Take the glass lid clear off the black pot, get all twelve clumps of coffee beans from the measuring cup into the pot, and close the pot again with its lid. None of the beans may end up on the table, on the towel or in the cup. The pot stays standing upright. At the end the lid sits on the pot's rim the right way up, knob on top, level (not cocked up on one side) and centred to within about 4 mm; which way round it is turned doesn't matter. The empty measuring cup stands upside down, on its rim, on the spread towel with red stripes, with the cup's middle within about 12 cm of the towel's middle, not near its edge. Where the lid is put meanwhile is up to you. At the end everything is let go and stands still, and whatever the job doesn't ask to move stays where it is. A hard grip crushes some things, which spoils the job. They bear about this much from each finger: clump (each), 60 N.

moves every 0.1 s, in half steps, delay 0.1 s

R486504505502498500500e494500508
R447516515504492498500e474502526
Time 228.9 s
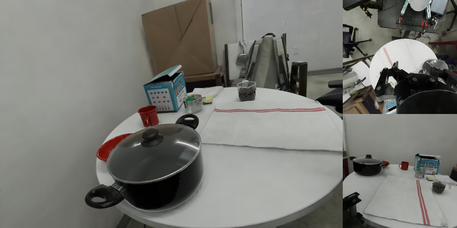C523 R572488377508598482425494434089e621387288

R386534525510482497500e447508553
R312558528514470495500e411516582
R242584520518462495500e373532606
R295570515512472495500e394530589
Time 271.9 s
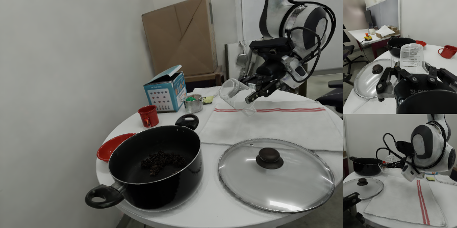C523 R542557385412532466464501593078e596430350

R548530531500498506490
R552536533500496506490
R552538533500496506490
R552548535500496506490
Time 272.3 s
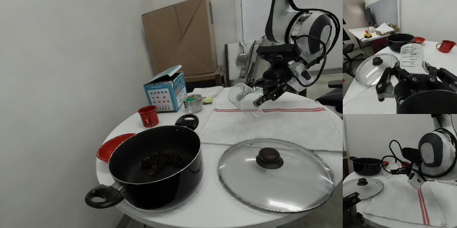C523 R549563390412533466464502593078e598437354

R552556533500498506490
R540556527499496508490
R531552520499496508490
R519538513499496508490
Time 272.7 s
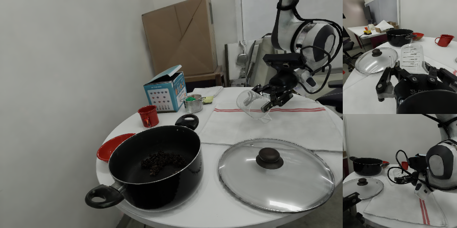C523 R556573394412533466465502594078e601445358

R511524511500496506490
R504520506502496506490
R500522504502496506490
R504524504502498504490
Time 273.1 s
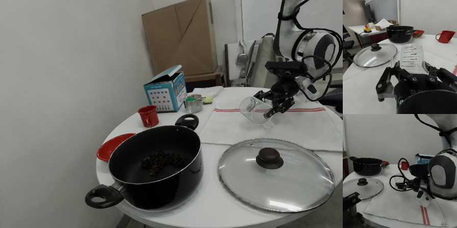C523 R558578395412533465464502593078e602451360

R510524507502498502490
R517532509504498496490
R523540512506500492490
R529548512507500488490
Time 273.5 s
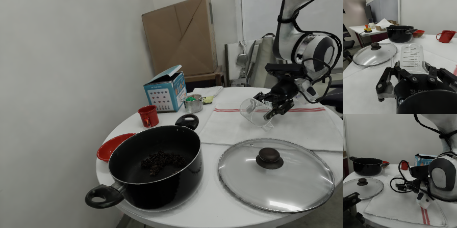C523 R558579395412533465463502593078e602453360

R535556514509500485490
R539562517509500483490
R539568517511498479490
R537568514512498477490
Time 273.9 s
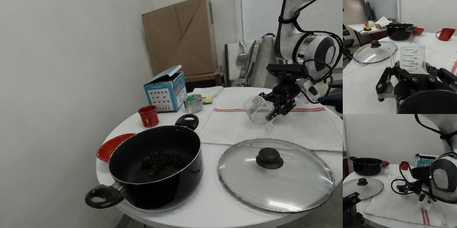C523 R561582397413536466464502593078e602454360

R533566512512498477490
R524554508509496481490
R518548505509496485490
R522550505509496483490
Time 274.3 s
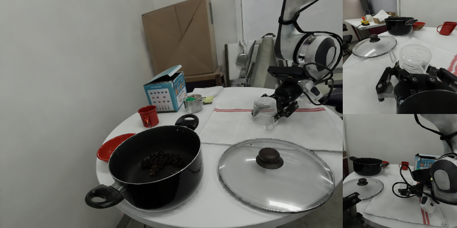C523 R563585398415542467464502593078e602454360

R524554508509498481490
R528558508511498479490
R531562510512498477490
R531562510512500477490
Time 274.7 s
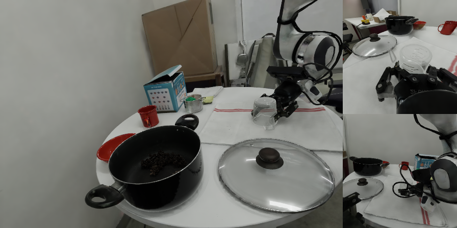C523 R563585398416543466463502593078e601454360

R531562510511500479490
R531562510511500479490
R531562510511500481490
R531562510511500481490
R531562510511500481490
R531562510511500481490
R531562510511500481490
R531562510511500481490
R531562510511500481490
R531562510511500481490
R516530505505500490490
R500498500500500500490
R500498500500500500514
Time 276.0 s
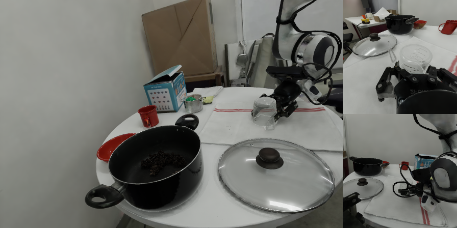C523 R563585398417543466463502593078e600454360

R500498500500500500511
R500500500500500500512
R500500500500500500506
R504496502
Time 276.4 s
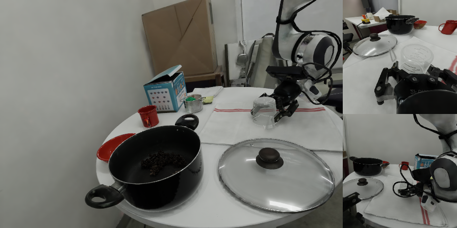C523 R563585398417543466463502593089e600454360

R510492505
R521480509
R535468514
R551444521
R558422526
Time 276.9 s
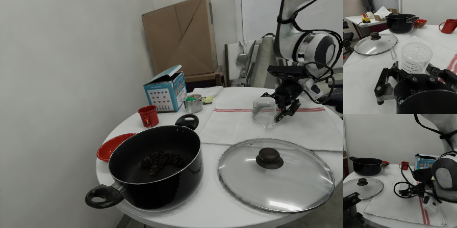C523 R567585399418545466462502593089e601453360

R560390526502500500500
R556368526504498498500
R541348513507494490500
R526336500511492485500
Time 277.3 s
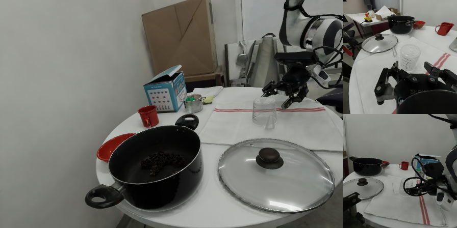C523 R577573405420548466460499592089e603445358

R500354468515488479500
R480380441520486473500
R460424411522484469500
R451454393522484469500
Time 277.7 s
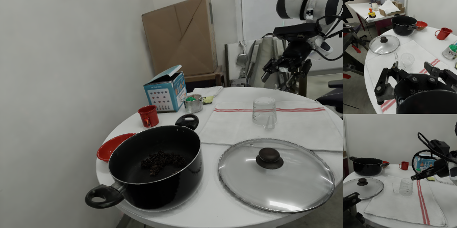C523 R577556404429561465452495588089e599428349

R455472395520486475500
R461480391519486477500
R465482394521486477500
R474480404521488481500
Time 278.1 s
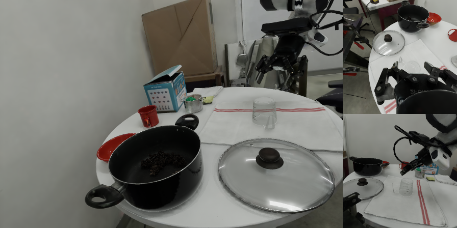C523 R569556392443575466444495583089e591416337

R468478400521486481500
R466476398523484479500
R472476406521486481500
R468476400521486481500
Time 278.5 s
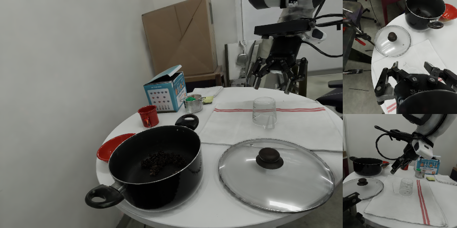C523 R564557381456585471437493577089e587408326

R466478398519486479500
R470480406517488481500
R466480402517488479500
R464482400519488477500
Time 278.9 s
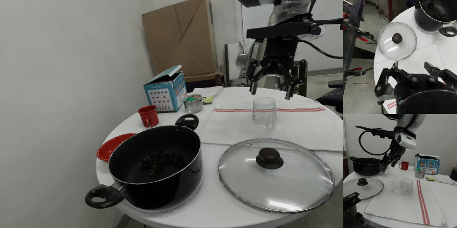C523 R558557370468592478429493570089e585403315

R470482406517490479500
R468484402517488479500
R470486402517488479500
R476488410517490481500
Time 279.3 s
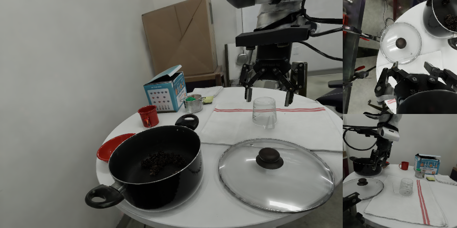C523 R551556359482597486423495564089e584400305

R477488414515492483500
R485488425513492485500
R490488435509494487500
R497490446507496490500
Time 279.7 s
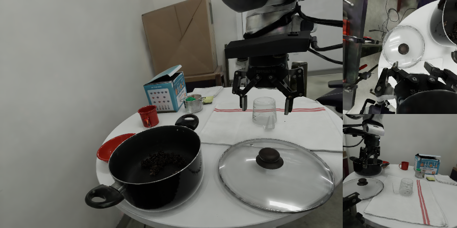C523 R546556349493600494418497558089e582398298

R503490456504498492500
R508490464502500494500e512488469
R510490469502502496500
R510490471502502496500
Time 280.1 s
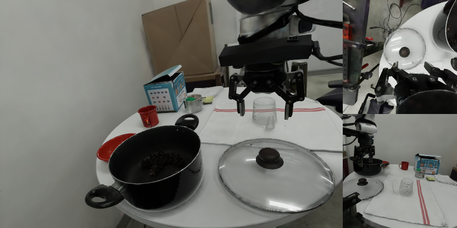C523 R543556345496600498417498556089e581398293

R510494469502500494500
R510496469502500494500
R512496473
R515498479
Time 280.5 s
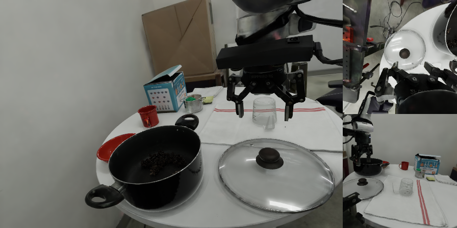C523 R542555343499600500416499554089e580398290

R519498485
R521498489
R521498489
R519498489
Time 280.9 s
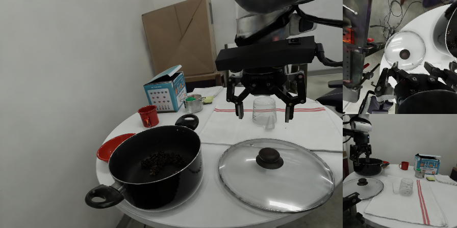C523 R542555342499600501416499555089e580398289

R515496489
R509496491
R503494492
R498494494
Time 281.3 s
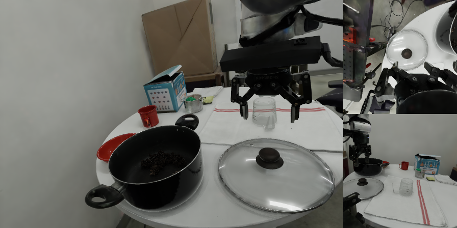C523 R544556341500600500417500555089e581397289

R498494496
R498496498
hold
hold
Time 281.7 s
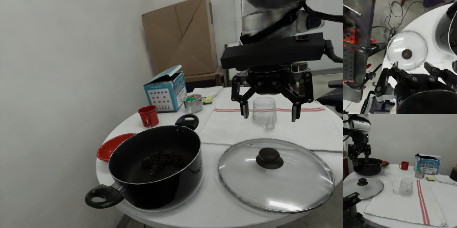C523 R544555341499600500417499556089e582397289

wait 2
R500512502
R500520502
R500542502
R502564504
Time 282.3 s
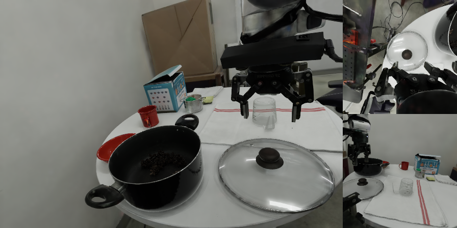C523 R544555339499600499417499556089e581398290

R501584512
R501594516502496496500
R499594518502496494500
R497576516502496496500
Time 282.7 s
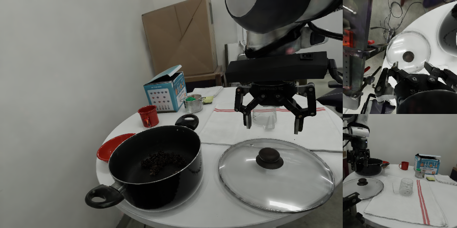C523 R545563339498600499417499556089e576401293

R495568514
R493560512
R493554510
R493552510
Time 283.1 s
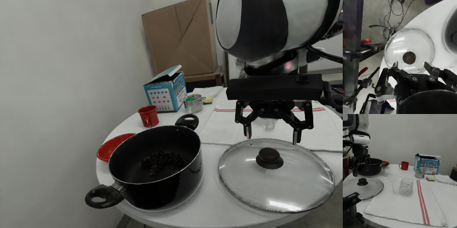C523 R545570340499600500417499556089e569407297

R496548508
R496542506e465538516
R498542504e467538514
R498542504
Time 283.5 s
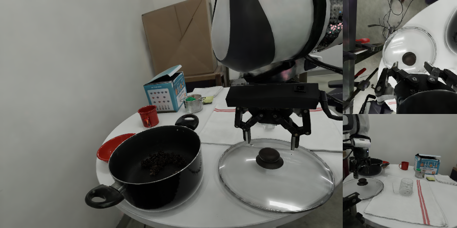C523 R545573341499600500417499556089e567410299

R498544502
R498540502
R500534504
R500528504
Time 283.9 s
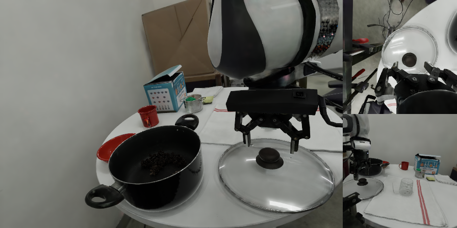C523 R544575341499600500417500556089e565412300

R500526504
R498524502
R500524502
R500522502
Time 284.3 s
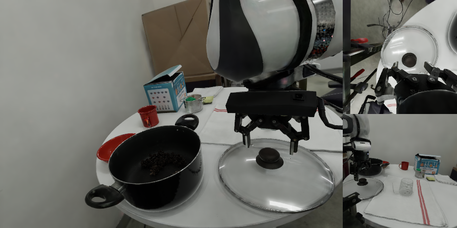C523 R544576341499600500417499556089e564413301

R502518502
R500510502
hold
hold
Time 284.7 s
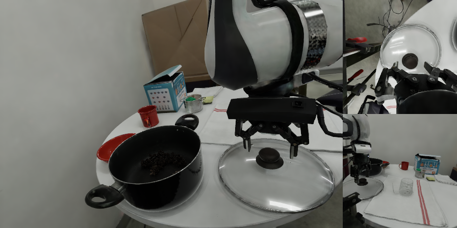C523 R545579341500600500417500555089e562415302

R498494498
R500494498
R500494498
R500494498
R500494498
R500494498
R500494498
R500494498
R500494498
R502496496
